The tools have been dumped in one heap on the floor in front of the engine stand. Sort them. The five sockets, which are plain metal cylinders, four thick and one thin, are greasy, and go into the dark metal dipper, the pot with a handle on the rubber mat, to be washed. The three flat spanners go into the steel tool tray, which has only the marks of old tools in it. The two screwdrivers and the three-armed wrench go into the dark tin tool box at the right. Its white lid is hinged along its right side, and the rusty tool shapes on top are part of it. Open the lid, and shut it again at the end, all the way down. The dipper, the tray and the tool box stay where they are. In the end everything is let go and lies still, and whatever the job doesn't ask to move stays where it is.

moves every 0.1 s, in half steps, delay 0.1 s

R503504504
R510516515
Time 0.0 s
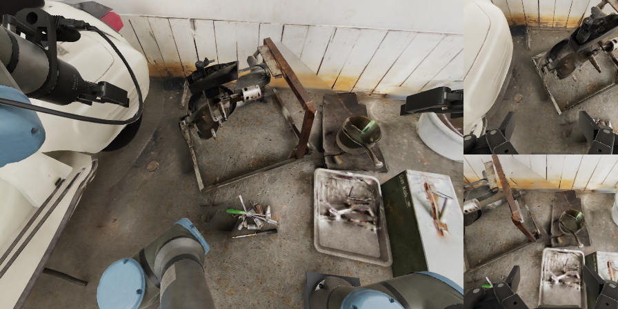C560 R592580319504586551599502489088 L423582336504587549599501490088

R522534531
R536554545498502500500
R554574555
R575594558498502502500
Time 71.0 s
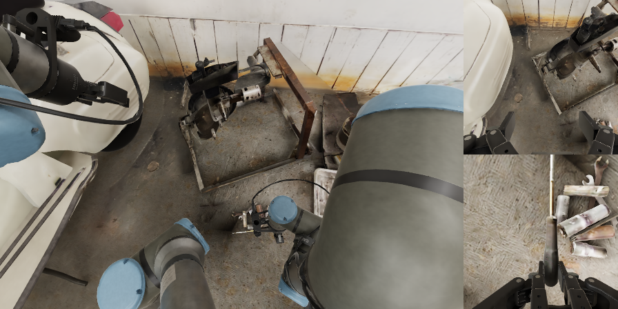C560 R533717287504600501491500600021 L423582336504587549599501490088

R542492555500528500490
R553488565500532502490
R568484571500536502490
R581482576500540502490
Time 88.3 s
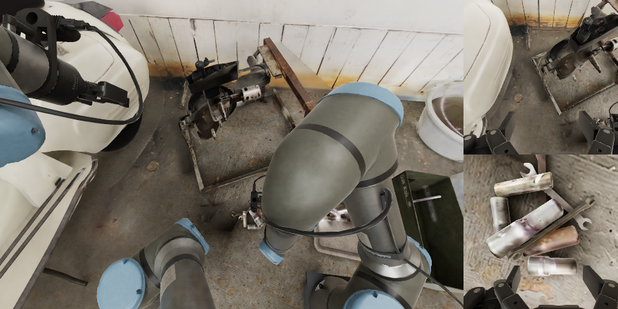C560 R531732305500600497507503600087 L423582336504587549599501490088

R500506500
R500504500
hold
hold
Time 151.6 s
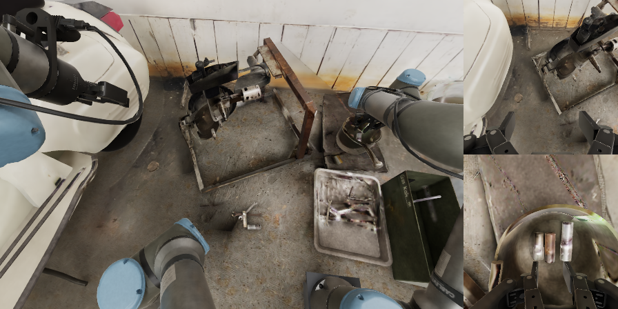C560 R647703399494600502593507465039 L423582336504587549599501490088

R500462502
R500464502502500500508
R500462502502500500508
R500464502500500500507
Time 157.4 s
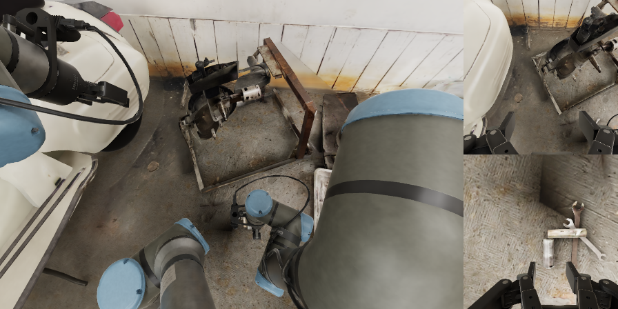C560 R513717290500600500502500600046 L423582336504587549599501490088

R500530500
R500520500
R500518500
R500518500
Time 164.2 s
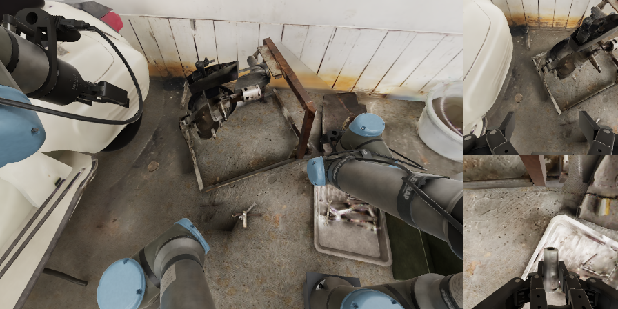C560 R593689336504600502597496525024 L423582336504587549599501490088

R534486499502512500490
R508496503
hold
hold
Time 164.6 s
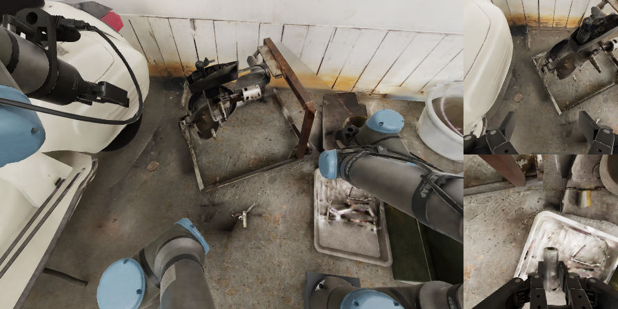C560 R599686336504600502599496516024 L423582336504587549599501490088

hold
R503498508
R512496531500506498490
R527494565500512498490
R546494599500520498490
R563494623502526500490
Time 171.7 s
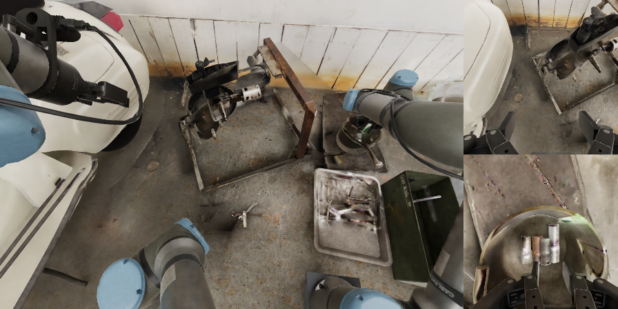C560 R651703397508600502592493462037 L423582336504587549599501490088

R502464502
R500464500
R500464500
R500464500
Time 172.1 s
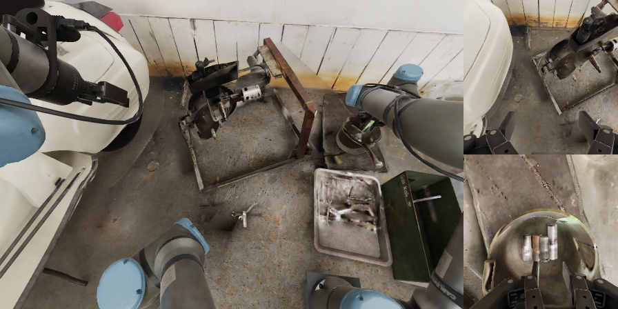C560 R651697397508600502592493462037 L423582336504587549599501490088

R500466500
R500476500
R500486500
R502496500
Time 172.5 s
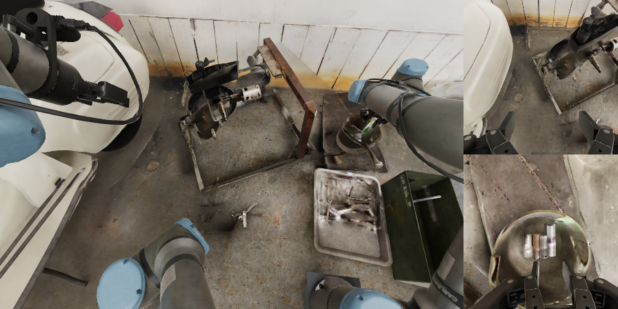C560 R651693397508600502592493462037 L423582336504587549599501490088

R500496500
R500496500
R500496500
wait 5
R492498497
R468492486
R431486471
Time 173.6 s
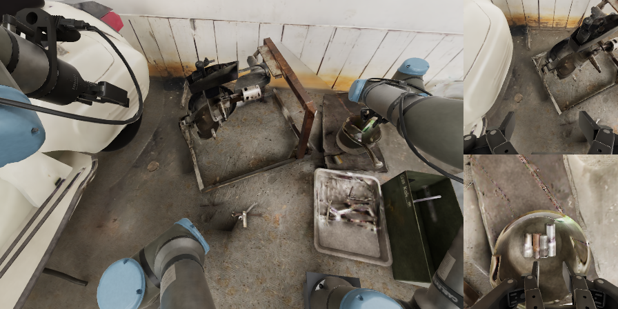C560 R651692397508600502592493462037 L423582336504587549599501490088

R397480453500502502500
R372476433
R355474411498504502500
R345476388
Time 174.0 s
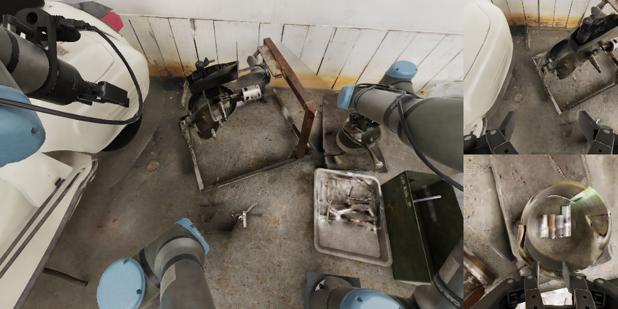C560 R632688388507600502592494461037 L423582336504587549599501490088

R347480367496504503500
R354486348499504504500
R369492338499504504500
R387500334498504502500
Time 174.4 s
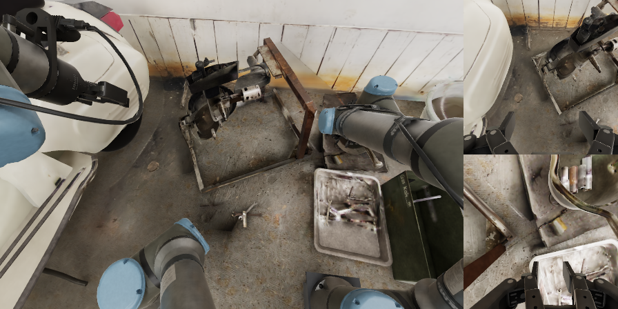C560 R606685363506600500591495459037 L423582336504587549599501490088

R405506339
R425512351496504501500
R446514372
R464512402
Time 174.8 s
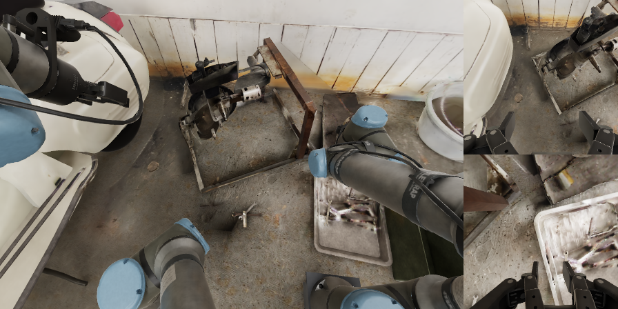C560 R590686335505600498590495457037 L423582336504587549599501490088

R479508438
R490504473
R497502492
hold
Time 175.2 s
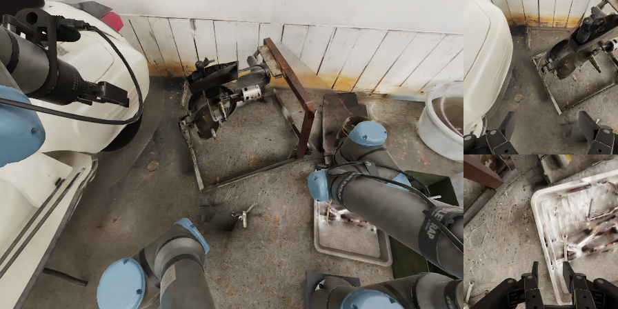C560 R586687324505600498590495457037 L423582336504587549599501490088

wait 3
R488506502
R463514507500496502500
R421528511500490502500
R380540508498484502500
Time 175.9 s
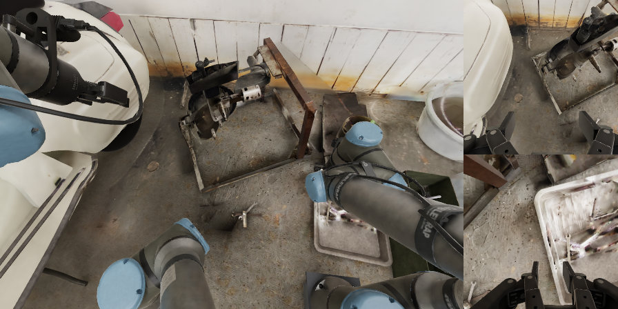C560 R582688325504600498591495458037 L423582336504587549599501490088

R346552499498478502500
R324558484499474504500
R310564465499472504500
R305566444497470505500
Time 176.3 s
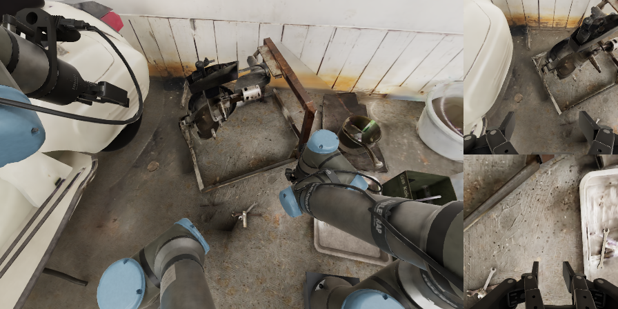C560 R554697324503600498596497471037 L423582336504587549599501490088

R310566423497470505500
R326562407497470505500
R347556398496474503500
R373550396496476501500
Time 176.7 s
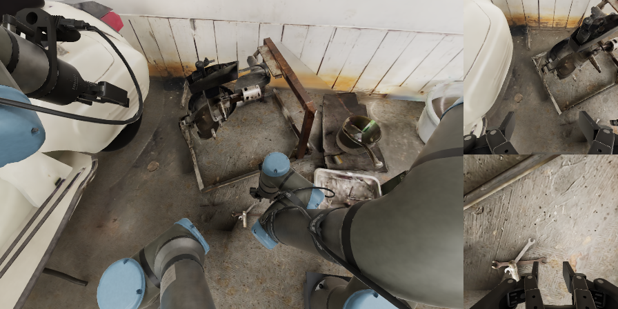C560 R521708311500600497599500489037 L423582336504587549599501490088

R400542405496480501500
R431532423498484500500
R459520451498490500500
R483510478
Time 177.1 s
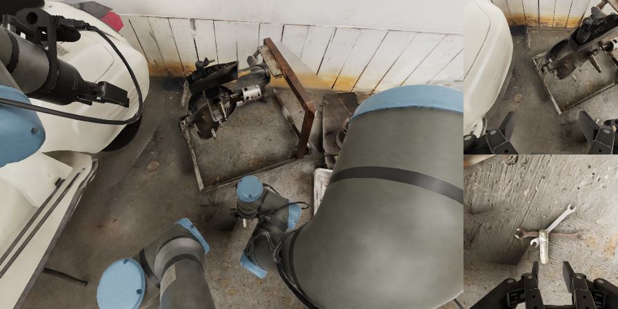C560 R504715295500600495600500501037 L423582336504587549599501490088

R495504495
hold
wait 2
R500510500
R500522500
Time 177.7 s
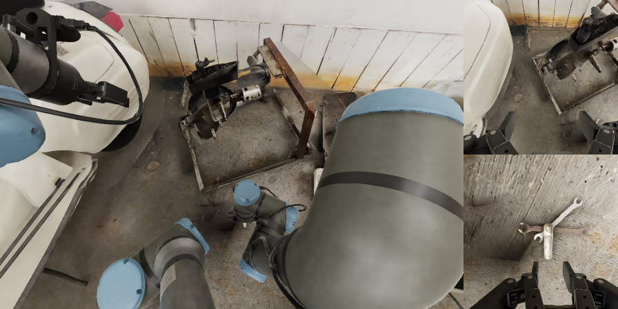C560 R503716293500600494600500502037 L423582336504587549599501490088

R500530500
R500530498
R500518498
R500518498
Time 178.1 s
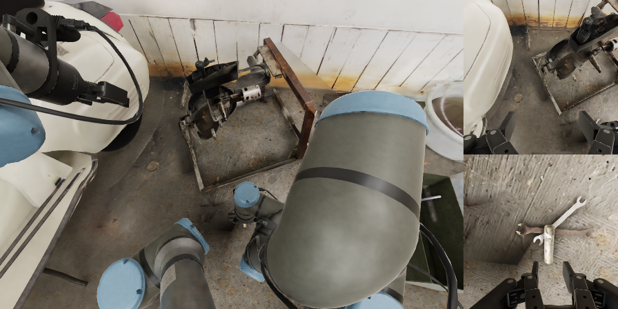C560 R503721293500600495600500502037 L423582336504587549599501490088

R500518500
R500520498
R500518500
R500516498
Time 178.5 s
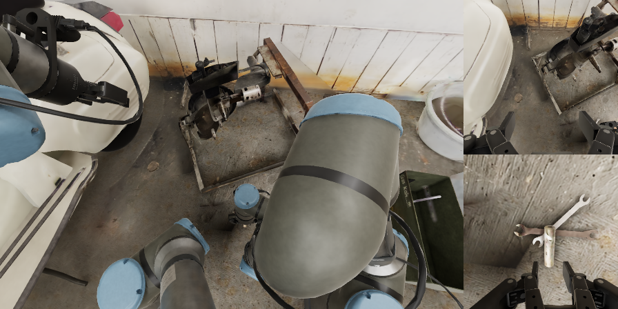C560 R503724293500600495600500502037 L423582336504587549599501490088

R500518500
R500514500
R500512500
R500510500
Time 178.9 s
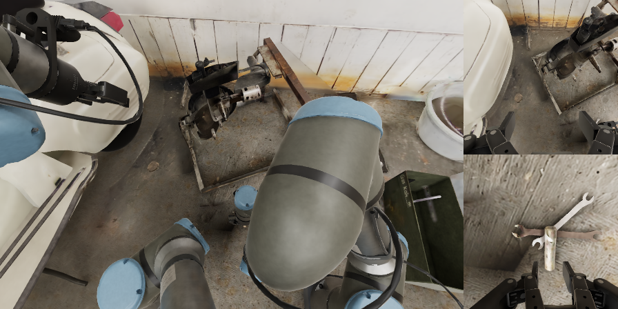C560 R503727293500600495600500502037 L423582336504587549599501490088

R500510500
R500510500
R500510498
R500508500
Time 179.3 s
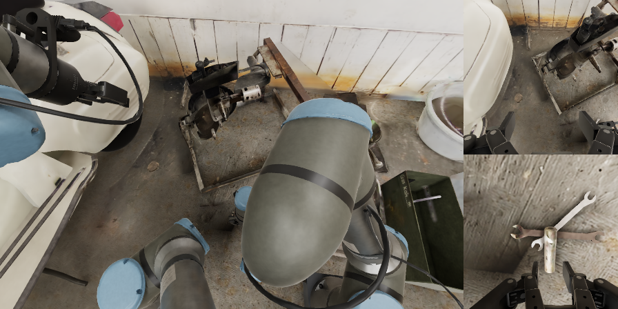C560 R503729292500600495600500502037 L423582336504587549599501490088

R498508500
R500506500
R500506500
R500506500
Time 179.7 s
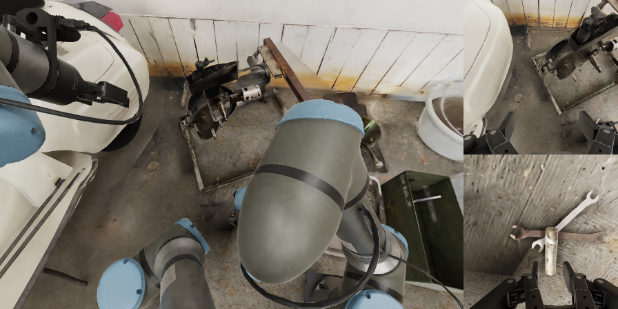C560 R502730292500600495600500502037 L423582336504587549599501490088

R502506500
R500506500
R500506500
R500506500
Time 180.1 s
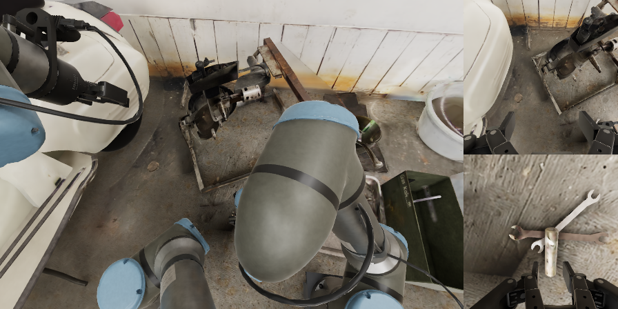C560 R503731292500600495600500502037 L423582336504587549599501490088

R500506500
R500506500
R500506500
R500506500
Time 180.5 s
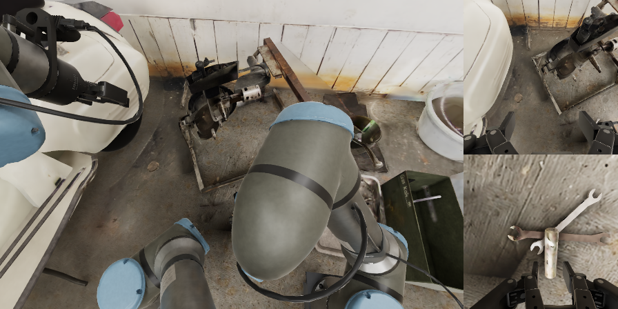C560 R503732292500600495600500502037 L423582336504587549599501490088

hold
hold
hold
hold
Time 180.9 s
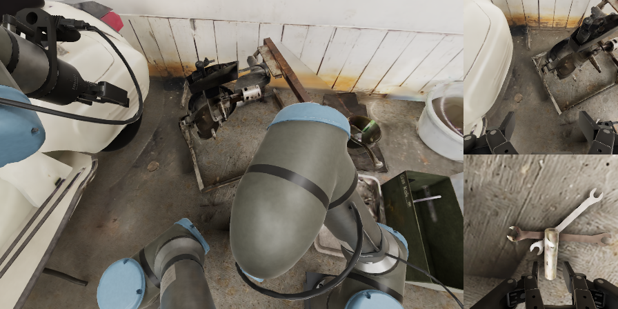C560 R503732292500600495600500502037 L423582336504587549599501490088

R500500500498500500463
R500498500498500500463
R500498500498500500466
R500498500500500500483
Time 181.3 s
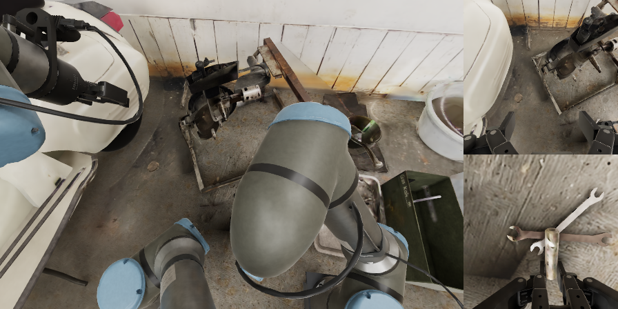C560 R503732292500600494600500502018 L423582336504587549599501490088

R500498500500500500483
R500498500500500500483
R500490500
R500484500
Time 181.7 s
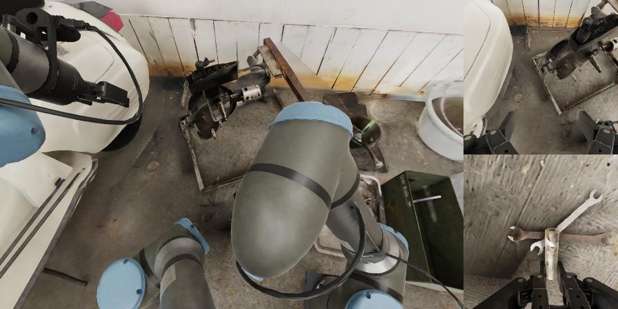C560 R503732292500600494600500502018 L423582336504587549599501490088

R500474500
R500470500
R502468500
R502468500
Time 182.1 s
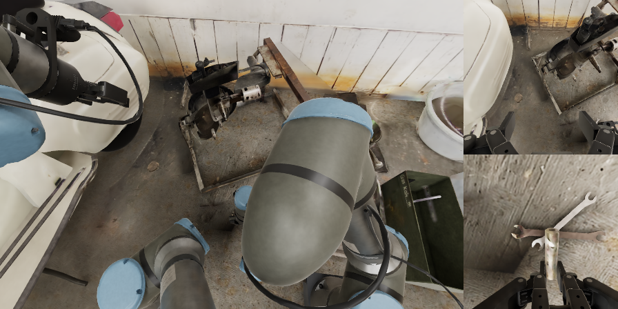C560 R502728292500600494600500502018 L423582336504587549599501490088

R502468500
R500468500
R500468500
R502468500
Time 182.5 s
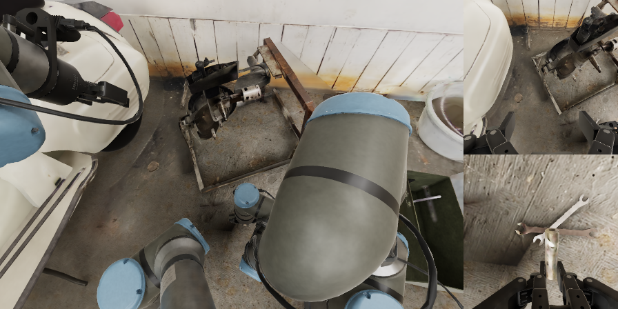C560 R502722292500600494600500503018 L423582336504587549599501490088

R502478500
R502490500
hold
hold
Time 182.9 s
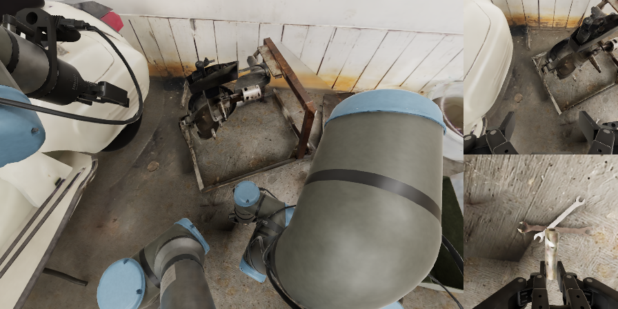C560 R502718292500600494600500503018 L423582336504587549599501490088

R505498505
R519492524500506500490
R541482549498512500490
R565472574496518501490
R589462591494522501490
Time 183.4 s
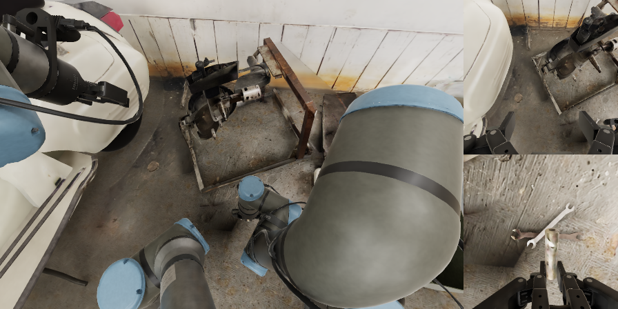C560 R507717298500600493600500498018 L423582336504587549599501490088

R612454600494528503490
R637444600494530503490
R658438592495532505490
R672432579495532505490
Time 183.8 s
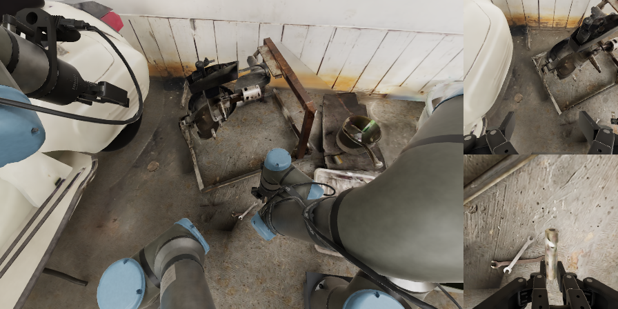C560 R529708315497599489598500481018 L423582336504587549599501490088

R682430562497534506490
R682428544497532506490
R675430523497530506490
R656436507497528506490
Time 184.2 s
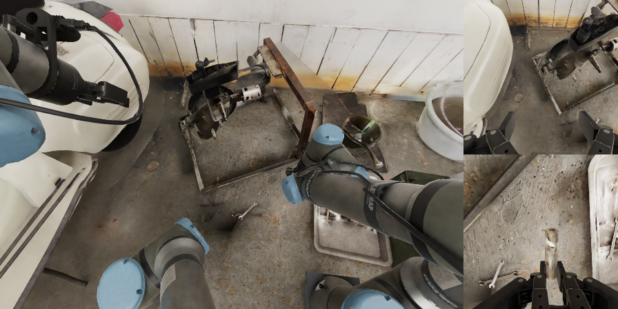C560 R561696325491599487592503462018 L423582336504587549599501490088

R631446496499524504490
R600458490501518504490
R562472494500510502490
R528488496
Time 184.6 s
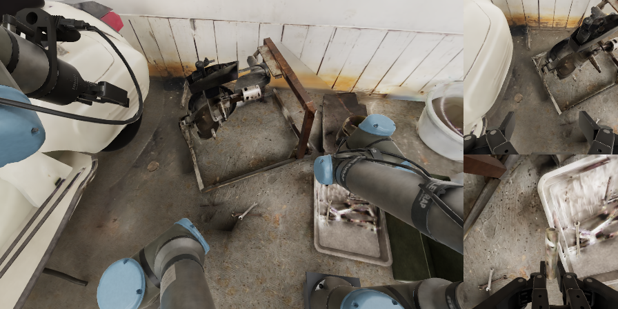C560 R583687324487598488586505449018 L423582336504587549599501490088

R506496501
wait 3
R501498508
R505496525500498502490
R515492552
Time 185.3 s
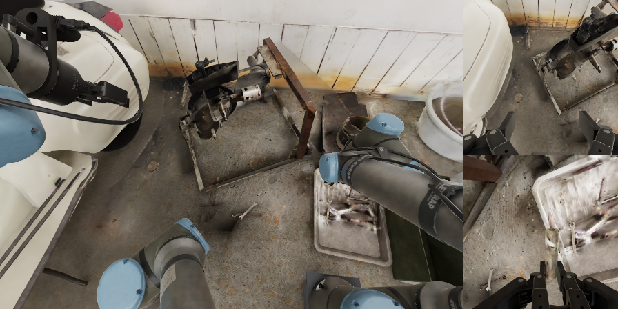C560 R586686324486598488585505448018 L423582336504587549599501490088

R525492579499496504490
R536490602499494504490
R547492621499492506490
R560492631499492506490
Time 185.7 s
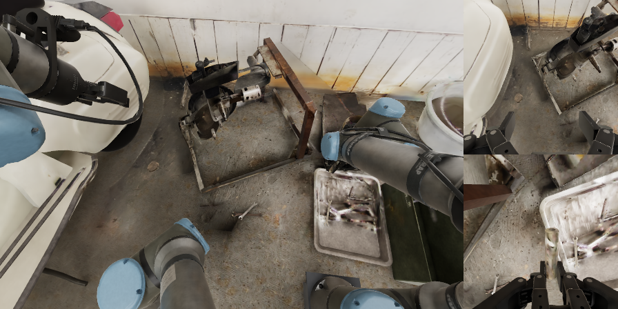C560 R590684339484598487587507451018 L423582336504587549599501490088

R571496638497492506490
R583502638497492506490
R593508633499490508490
R602514623501492510490
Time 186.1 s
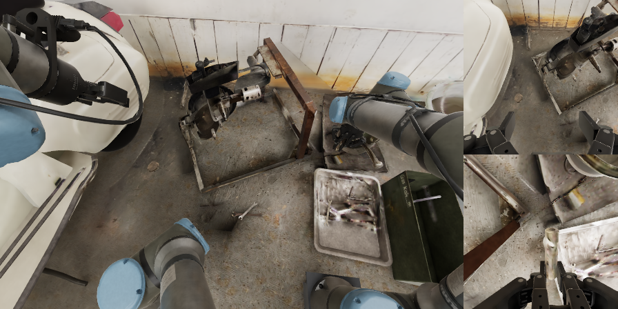C560 R604683364481597485589510455018 L423582336504587549599501490088

R606518613501492510490
R609522600499492508490
R606524584499492508490
R600526567501492508490
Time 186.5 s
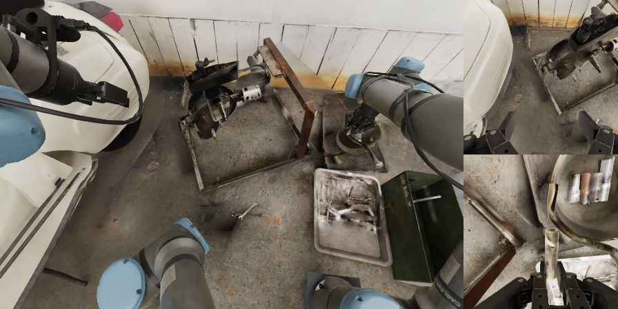C560 R623686384477596485590516460018 L423582336504587549599501490088

R588526551501494508490
R574524536501494506490
R554520527
R534514516
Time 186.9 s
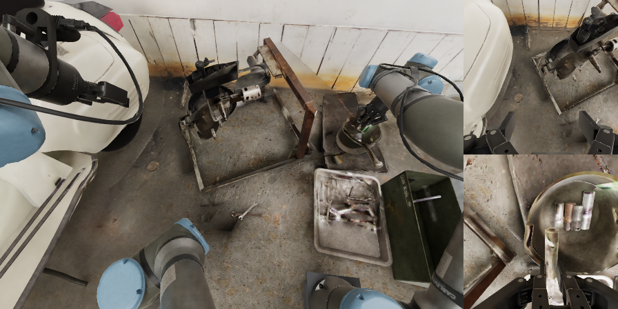C560 R638690393473595484591520464018 L423582336504587549599501490088

R515508506
R504504499
hold
hold
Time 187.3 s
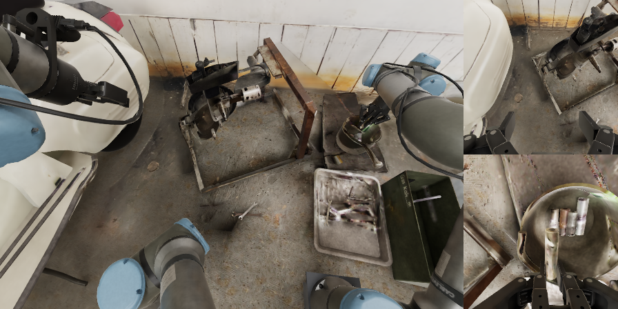C560 R641691394473595484591520464018 L423582336504587549599501490088

hold
R500514500
R500526500
R500534500
R500534498
R500534500
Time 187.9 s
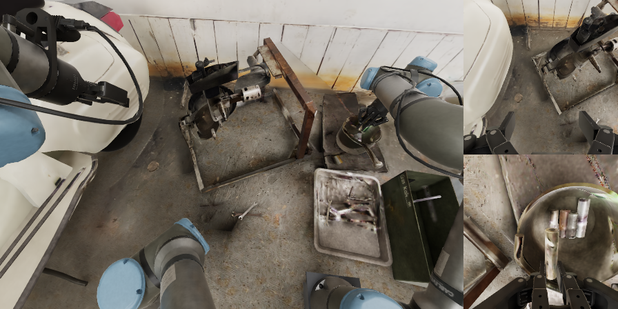C560 R641695394473595484591520464018 L423582336504587549599501490088

R500534500
R500534500
R500534498
R500536498
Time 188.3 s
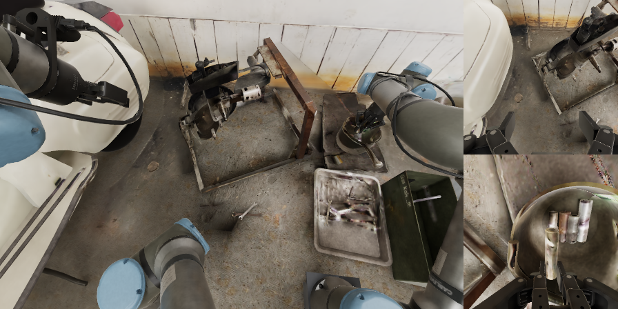C560 R641700394473595484591520464018 L423582336504587549599501490088

R500534500
R500534500
R500534500
R500534498
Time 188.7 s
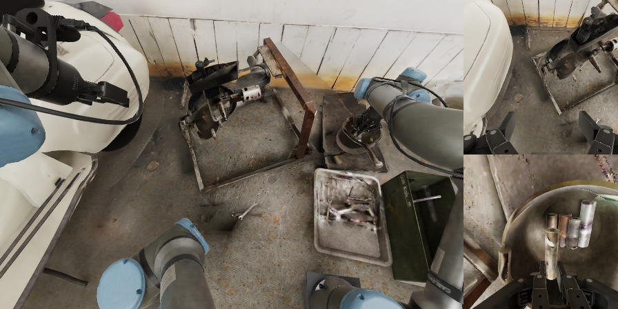C560 R641706394473595484591520464018 L423582336504587549599501490088

R500534498
R498534498
R500536500
R500534500
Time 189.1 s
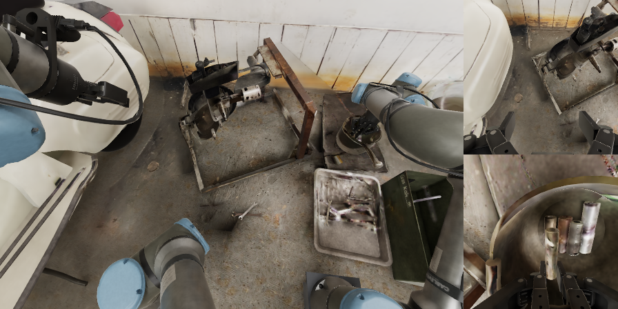C560 R641712394473595484591520464018 L423582336504587549599501490088

R500534500
R500528500
R500524500
R500516500
